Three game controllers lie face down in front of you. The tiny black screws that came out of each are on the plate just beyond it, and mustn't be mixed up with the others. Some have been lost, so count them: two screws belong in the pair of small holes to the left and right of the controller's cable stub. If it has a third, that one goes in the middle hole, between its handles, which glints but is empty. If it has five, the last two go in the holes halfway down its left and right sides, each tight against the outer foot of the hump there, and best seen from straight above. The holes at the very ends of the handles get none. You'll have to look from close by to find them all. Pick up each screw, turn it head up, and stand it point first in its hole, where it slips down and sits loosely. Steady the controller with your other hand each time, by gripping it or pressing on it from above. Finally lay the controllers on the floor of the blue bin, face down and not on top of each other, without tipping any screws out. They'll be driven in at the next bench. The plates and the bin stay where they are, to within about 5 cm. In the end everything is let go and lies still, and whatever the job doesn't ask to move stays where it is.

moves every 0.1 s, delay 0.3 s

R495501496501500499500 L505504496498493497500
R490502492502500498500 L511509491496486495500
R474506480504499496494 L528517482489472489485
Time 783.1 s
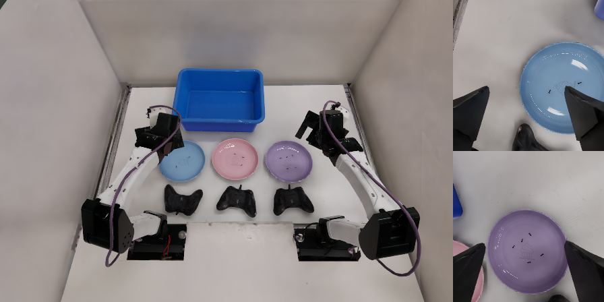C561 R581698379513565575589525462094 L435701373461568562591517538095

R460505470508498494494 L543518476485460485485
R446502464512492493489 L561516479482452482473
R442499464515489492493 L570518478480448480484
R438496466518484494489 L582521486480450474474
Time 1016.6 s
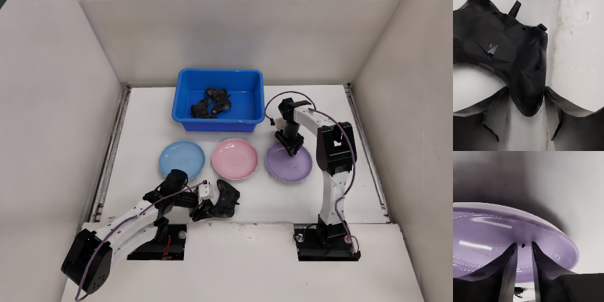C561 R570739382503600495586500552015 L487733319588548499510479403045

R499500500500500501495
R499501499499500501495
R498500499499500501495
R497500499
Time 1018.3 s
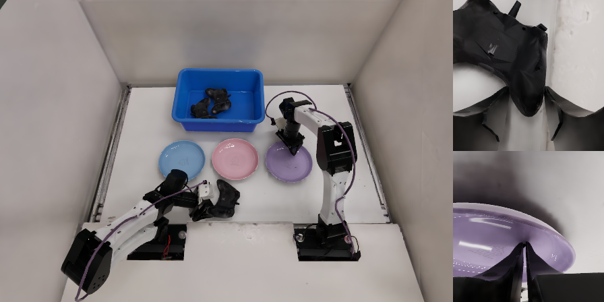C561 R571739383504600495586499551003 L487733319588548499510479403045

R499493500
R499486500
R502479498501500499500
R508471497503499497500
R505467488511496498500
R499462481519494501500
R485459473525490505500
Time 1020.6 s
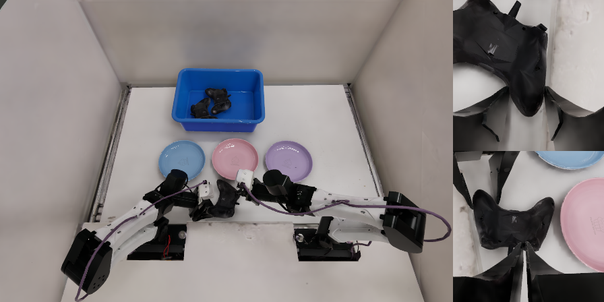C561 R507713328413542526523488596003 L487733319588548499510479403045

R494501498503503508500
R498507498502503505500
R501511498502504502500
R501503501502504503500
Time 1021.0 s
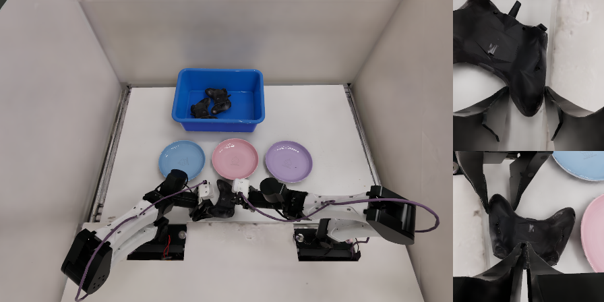C561 R503718323410539520517488598003 L487733319588548499510479403045

R499495503503505504500
R497486507504506507500
R497484507504506507500
R497484508504506507500
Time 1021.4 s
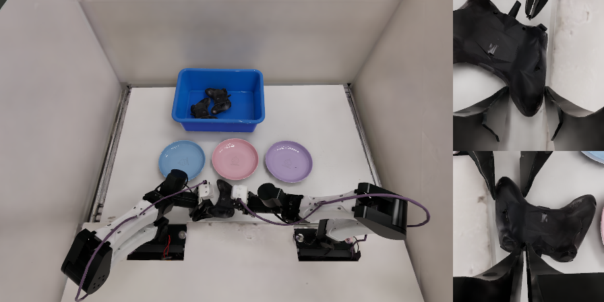C561 R504726320411543517514490599003 L487733319588548499510479403045

R497485508504506507500
R498486507504505507500
R498487506503504506500
R499489504502502504500
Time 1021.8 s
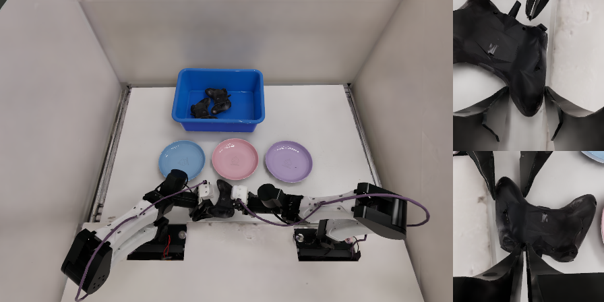C561 R504726320411543518515490598003 L487733319588548499510479403045

R498492503501501503500
R499498501
hold
R501503500
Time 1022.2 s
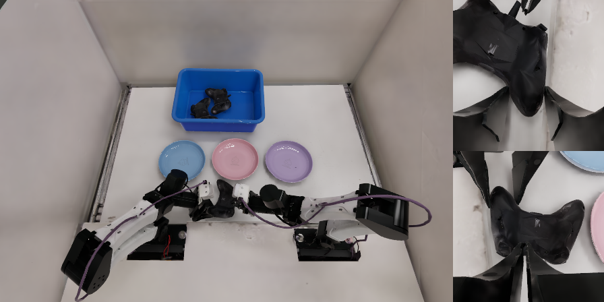C561 R504723322410538522519488597003 L487733319588548499510479403045

R501504499
R501504499
R501504499
R501504499
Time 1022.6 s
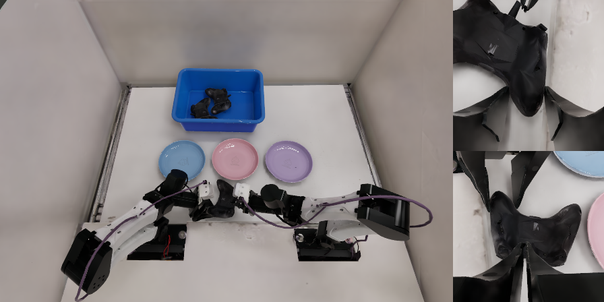C561 R503721322409536523520488597003 L487733319588548499510479403045

R501504499
R501504500
R501503500
R501503500
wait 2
R500502500501500500500
R499502500501500501500
R498503500501501502500
R496502500502501503500
R495500499502500504500
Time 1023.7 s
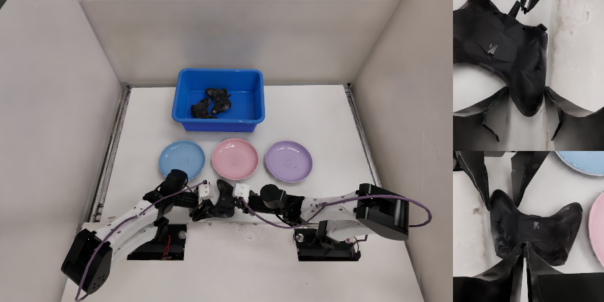C561 R503722322410537523520488597003 L487733319588548499510479403045

R495499498502500504500
R496501497501500503500
R498505495500500501500
R498503496
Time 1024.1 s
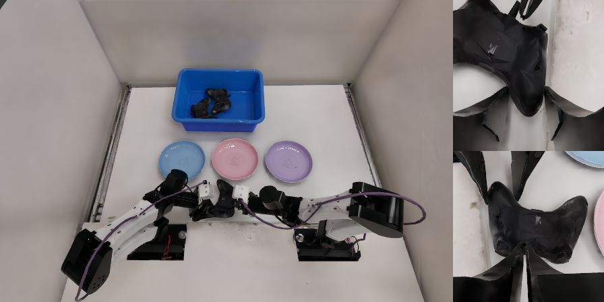C561 R504726322410538523520488597003 L487733319588548499510479403045

R498499497
R498498498
R498498498
R498498498
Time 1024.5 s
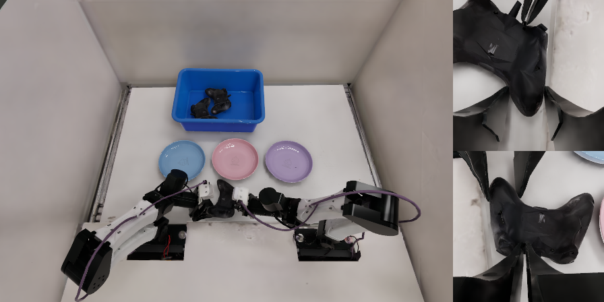C561 R504728321410538522519488597003 L487733319588548499510479403045

R498498498
R498498499
R499498500
R499498501
R499498500
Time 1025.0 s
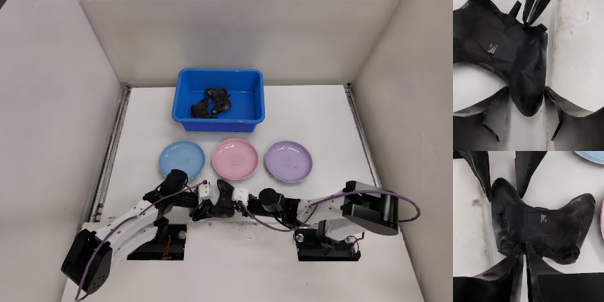C561 R503728320410538522519488597003 L487733319588548499510479403045

R499498500
hold
hold
hold
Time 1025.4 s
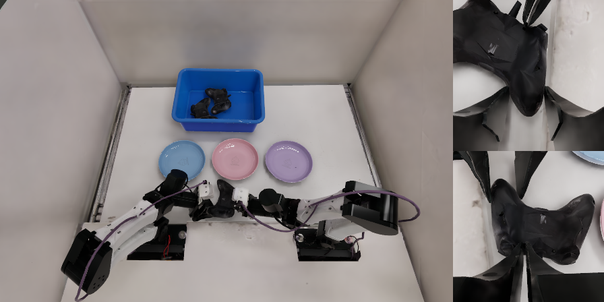C561 R503728320410538523520488597003 L487733319588548499510479403045

R500499500501500500514
R500499500501500500506
hold
hold
hold
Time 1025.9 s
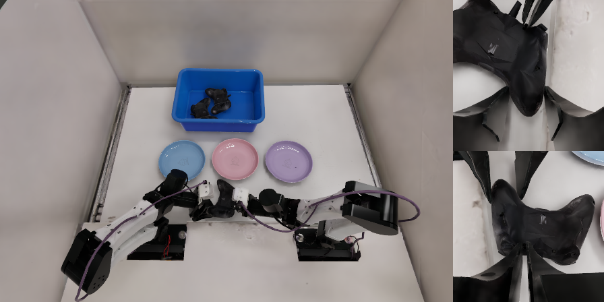C561 R503727321410537524520488597009 L487733319588548499510479403045

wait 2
R500495500
R500490501
R502482504
R503475506499501499500
R513478518498511495500
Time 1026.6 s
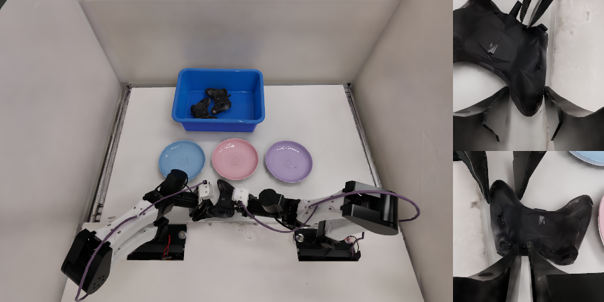C561 R503727321410537524521487597007 L487733319588548499510479403045

R523484529496522491500
R546498543492538486500
R564509553488552482500
R575512555484561480507
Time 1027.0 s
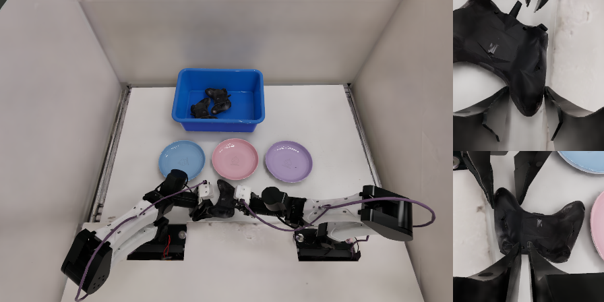C561 R504722320410536523520488597007 L487733319588548499510479403045

R578511553482566480507
R568509542481562483507
R561509531480557486500
R553512521478553488500
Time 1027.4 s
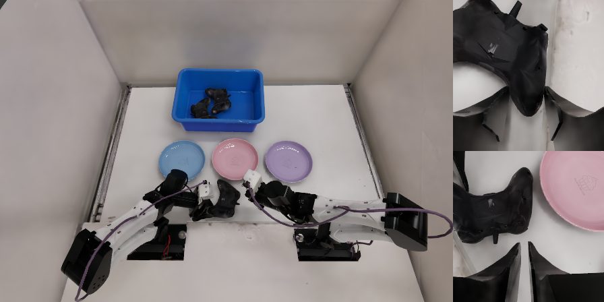C561 R519720333432551553558491581011 L487733319588548499510479403045

R550512515477552489500
R547509512477554491500
R546506510477556493500
R544505509477557495505
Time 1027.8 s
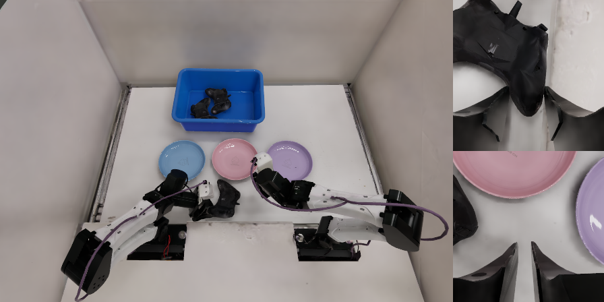C561 R532722343470568567590496544015 L487733319588548499510479403045

R543503508477557497505
R540503508477554500506
R536502506478551503500
R533503506479549507500
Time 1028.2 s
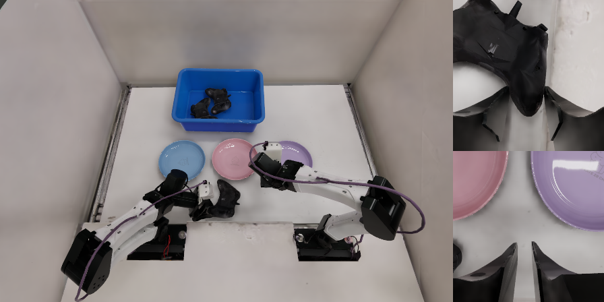C561 R540723348503583556600498497018 L487733319588548499510479403045

R530503505479547509500
R534504511480551515500
R539504517480556519500
R547505522483555520500
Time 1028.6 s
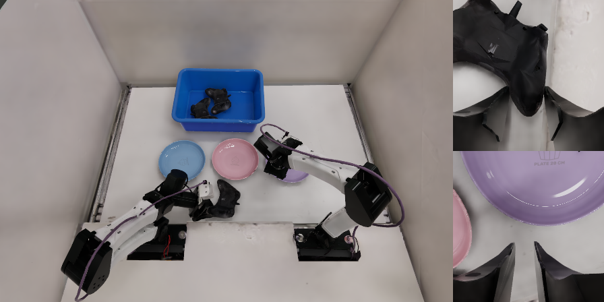C561 R548724354519592534587500450022 L487733319588548499510479403045

R550505524486552520500
R545510519490540515500
R538513515494530511500
R526516504494517505500
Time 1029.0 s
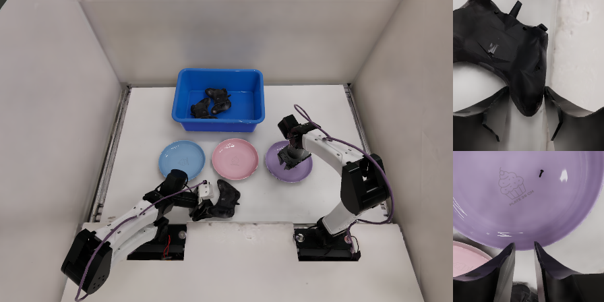C561 R561726363513598512549504413022 L487733319588548499510479403045

R518519496493509502500
R512517489492505500500
R509514487492503499500
R508508488493503499500
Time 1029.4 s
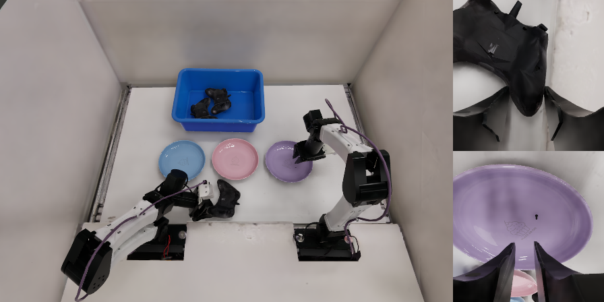C561 R573729369505600506520505402022 L487733319588548499510479403045

R507505490494503499500
R507505489494503499500
R507505489494502499500
R507505489494502499500
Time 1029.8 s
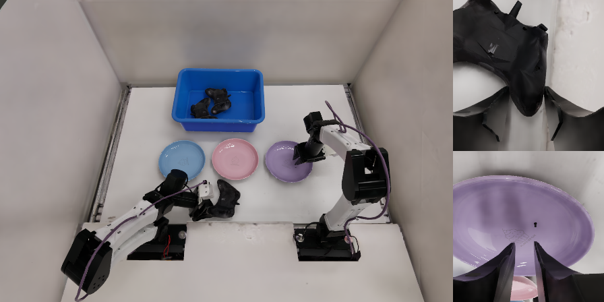C561 R574732369504600505519504402022 L487733319588548499510479403045

R505504490495502499500
R503503492496501499500
R501501494497500500500
R501500497
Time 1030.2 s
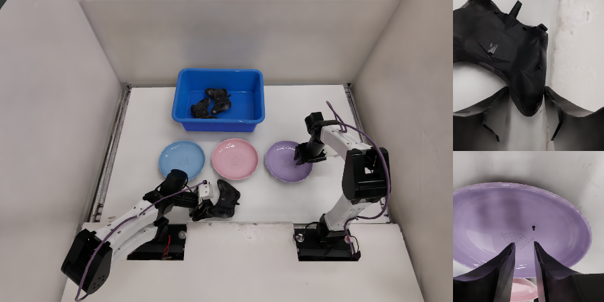C561 R575733368505600504518503402022 L487733319588548499510479403045

hold
hold
hold
hold
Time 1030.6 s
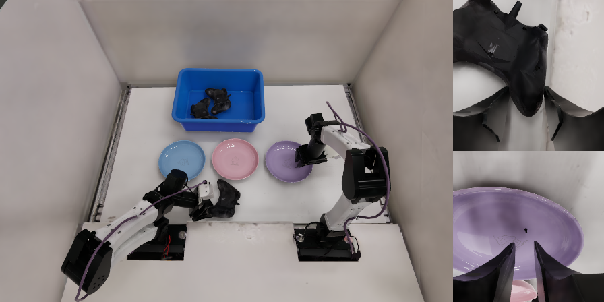C561 R575733366505600500517499402022 L487733319588548499510479403045

R499499502
R499499502
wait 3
R501503502501499500500
R502507503502497500500
R503509503502497500500
R503511502501497500500
R502510501
R501509501
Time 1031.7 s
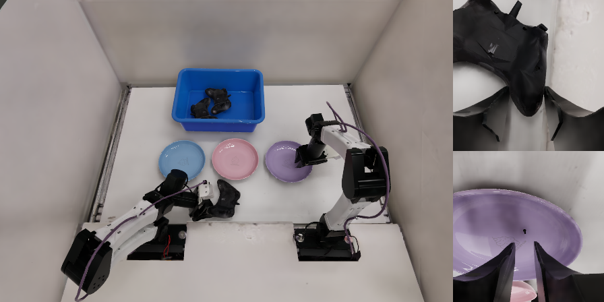C561 R576734366505600500518499402022 L487733319588548499510479403045

R501508501
R500508501
R500509500
R501510499
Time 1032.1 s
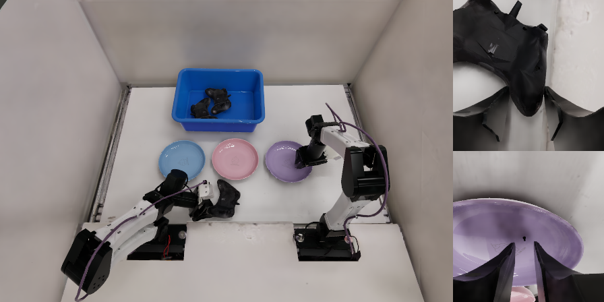C561 R576736366505600499519498402022 L487733319588548499510479403045

R501508499
R500505500
R500503501
R500503501
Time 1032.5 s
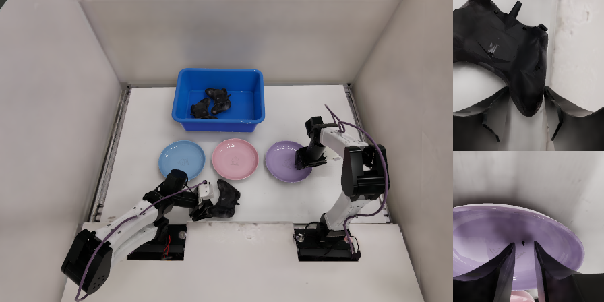C561 R576738366505600499519498402022 L487733319588548499510479403045

R500503501
R500503501
R500502500
hold
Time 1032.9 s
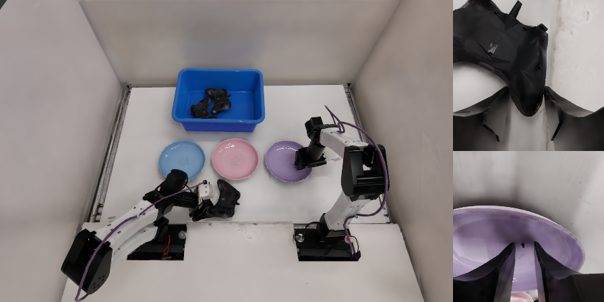C561 R576738366505600500519499402022 L487733319588548499510479403045

hold
R500501500500500500495
R500501500500500500495
R500501500500500500495
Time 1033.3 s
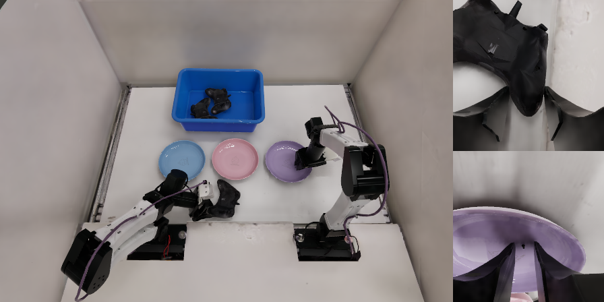C561 R576739366505600500520499402022 L487733319588548499510479403045

R500501500500500499495
R500501501500500499495
R501501501500501499495
R501501501500501499495
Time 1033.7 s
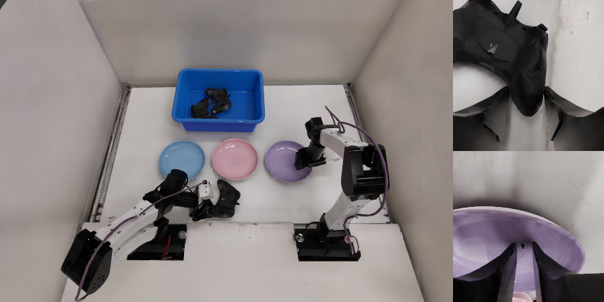C561 R576739366504600500520499402017 L487733319588548499510479403045

R501501501500501499495
R501501501500501499495
R501501502501500499495
R501501503501500499495
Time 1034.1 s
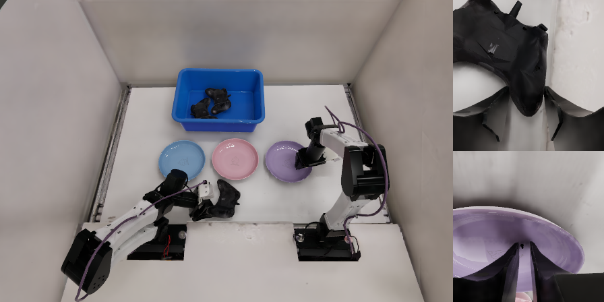C561 R576739365504600499520499402011 L487733319588548499510479403045

R500501504
R500501505
R501501504
R501501504
